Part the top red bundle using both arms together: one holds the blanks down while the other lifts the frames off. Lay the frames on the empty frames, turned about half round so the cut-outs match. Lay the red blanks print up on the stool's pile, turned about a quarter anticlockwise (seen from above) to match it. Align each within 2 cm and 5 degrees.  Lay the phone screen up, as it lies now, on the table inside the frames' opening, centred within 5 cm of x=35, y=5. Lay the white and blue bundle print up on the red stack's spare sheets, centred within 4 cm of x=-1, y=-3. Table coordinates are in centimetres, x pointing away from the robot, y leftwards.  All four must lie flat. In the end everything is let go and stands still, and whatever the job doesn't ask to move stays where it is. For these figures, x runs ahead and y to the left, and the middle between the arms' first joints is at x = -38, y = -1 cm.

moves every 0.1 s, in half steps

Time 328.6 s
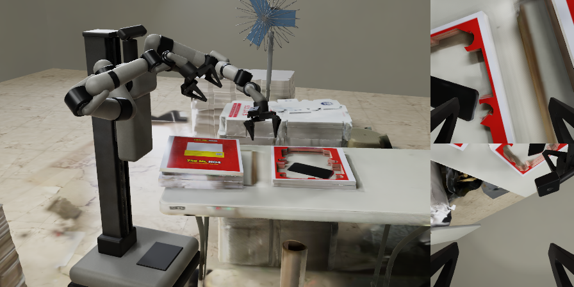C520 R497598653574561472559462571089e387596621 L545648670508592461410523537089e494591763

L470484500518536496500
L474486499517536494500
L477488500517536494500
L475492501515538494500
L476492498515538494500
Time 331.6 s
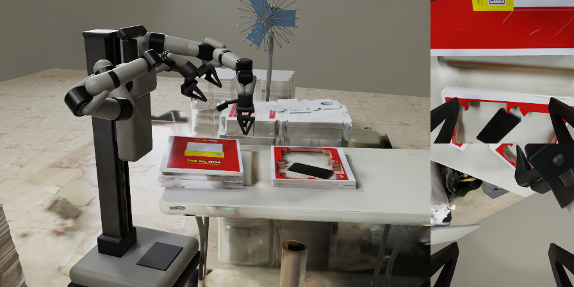C520 R497598653574561472559462571089e387596621 L527640671501600502501498600089e490576751

Re500500500
R502504499503500501500e502498499
R504510499506500504500e504496499
R506518498509502507500e507494497
R507520497512502508500e509492497
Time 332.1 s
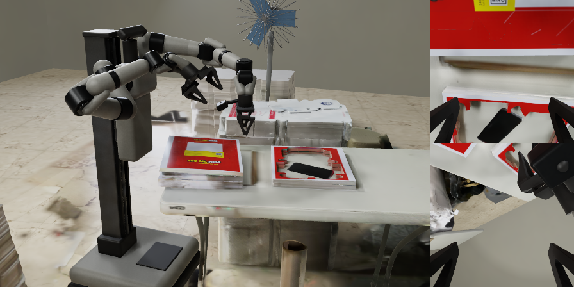C520 R497601652571565473561462569089e387596620 L527640671501600502501498600089e490576751

R509524497512504510500e511490496
R509526497515504512500e513488495
R511530494518504515500e513484495
R510532492521506516500e515484494
R511530494521508516500e516482496
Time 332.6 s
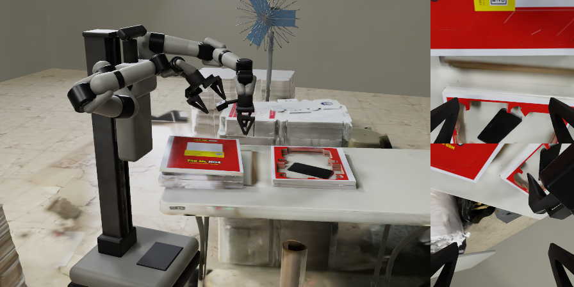C520 R499610650560578481569461560089e390593619 L527640671501600502501498600089e490576751

R508536493522510519500e518478496
R505540492525512521500e518476496
R503538490525514521500e516476496
R502536489525516521500e516474496
R499538485527518522500e516472498
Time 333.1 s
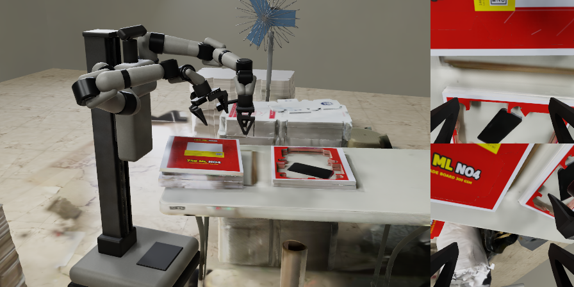C520 R499622648541591495583465542089e394587618 L527640671501600502501498600089e490576751

R494538485528520524500e515470499
R492534484528522524500e513468500
R489532483526524524500e513466501
R485532482527528526500e510466503
R482530479527532526500e508466504
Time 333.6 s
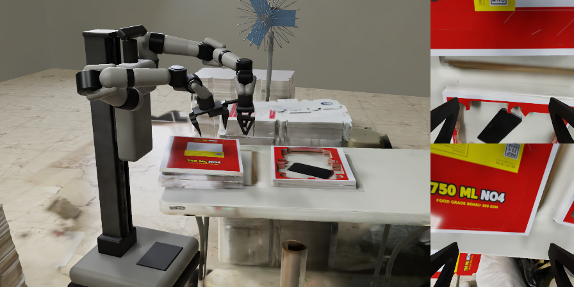C520 R495633644518597513597480515089e397580618 L527640671501600502501498600089e490576751

R476528477529534526500e504464505
R472524476528536524500e500464506
R470518477526538524500e499462509
R468514478526540524500e497462510
R463514475526542524500e494462513
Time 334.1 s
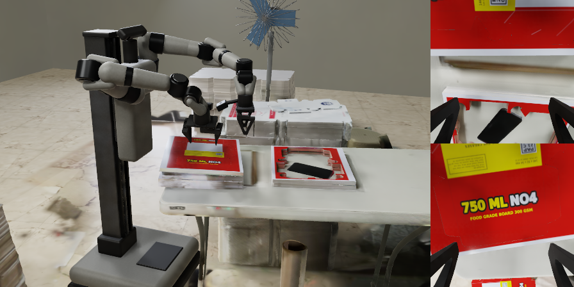C520 R486641639503593536598505479089e397571620 L527640671501600502501498600089e490576751

R459512475526544524500e490462512
R459504475525546523500e488462515
R457500477523548521500e485462516
R454498479523548521500e484464519
R453496481525548521500e482466520
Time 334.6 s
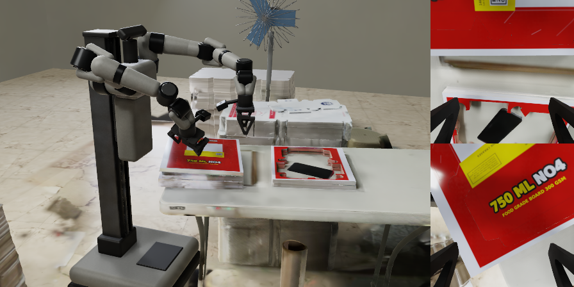C520 R474644634502582557577535447089e393563624 L527640671501600502501498600089e490576751

R453494481524550519500e478468521
R452494486524550519500e476470522
R453490488526550518500e475470524
R453488488525550516500e473472525
R452490492525550514500e469474526
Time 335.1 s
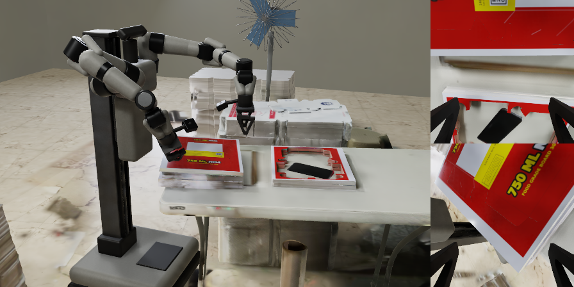C520 R460643632518567572541561432089e387556629 L527640671501600502501498600089e490576751

R454488496524548512500e468476529
R454486498524548512500e468480529
R456486497524548512500e468482529
R460486500525544510500e468484529
R461488504524542508500e470486528
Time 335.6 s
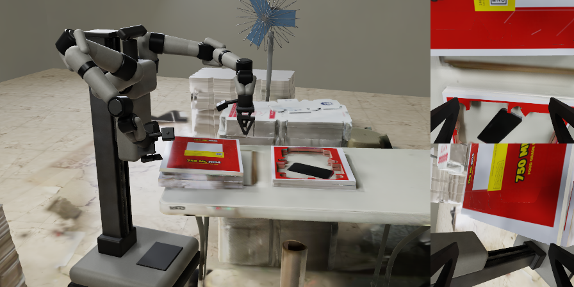C520 R449641633542552574506580440089e379552636 L527640671501600502501498600089e490576751

R462490506524542508500e470488528
R464490507524540508500e470490528
R468490506524538506500e469494526
R471490509523536504500e471494526
R471492509520532503500e473496525
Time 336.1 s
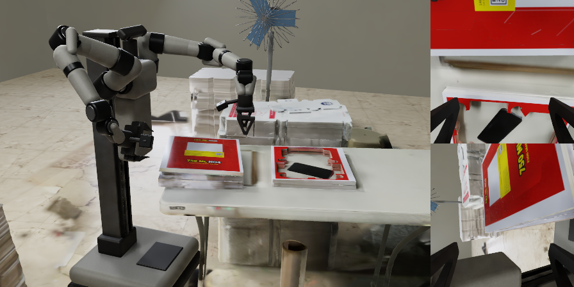C520 R440640636564539566484591462089e372550642 L527640671501600502501498600089e490576751

R475492507518530504500e475496524
R477494506518528502500e476498522
R479494508517524500500e480500520
R482496509516520503500e483500517
R488494507513518501500e485500516
